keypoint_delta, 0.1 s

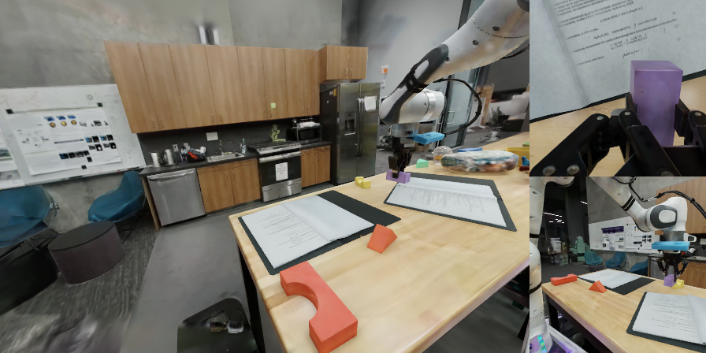R 542 278 735, -1 100 -1, -87 -1 -48, 31. Camera 369, -3 30 95, 100 10 0

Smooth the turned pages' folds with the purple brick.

R534496477474499486530500515
